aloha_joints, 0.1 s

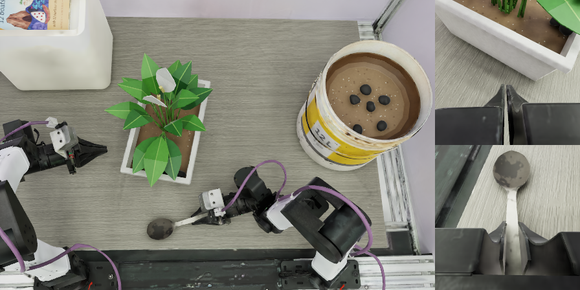R joints 43 107 23 52 -58 -26, 140 13 19, -25 93 -27, 97 25 -2, 15. L joints 20 97 50 -40 78 84, 305 248 99, 35 -92 -20, -93 -37 7, 0. Camera 3 0 1054, 31 -4 -95, -1 -100 4
[0.357, 1.695, 0.867, -0.701, 1.369, 1.463, 0.00, 0.749, 1.860, 0.403, 0.914, -1.005, -0.451, 0.17]

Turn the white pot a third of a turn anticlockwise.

[0.321, 1.733, 0.847, -0.669, 1.448, 1.497, 0.00, 0.738, 1.889, 0.415, 0.912, -1.024, -0.435, 0.00]
